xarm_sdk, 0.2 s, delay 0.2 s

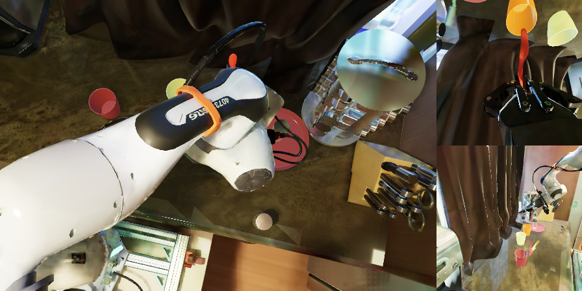R 496 -274 226, 80 26 -54, -31 95 0, 16. Camera 146 -314 1024, 20 4 -98, 22 -98 0
arm.set_servo_cartesian([495.6, -273.8, 225.6, -179.6, 57.3, -161.9])
arm.set_gripper_position(154)

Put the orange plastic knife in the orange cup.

arm.set_servo_cartesian([488.7, -276.0, 156.8, -179.7, 58.3, -162.0])
arm.set_gripper_position(0)
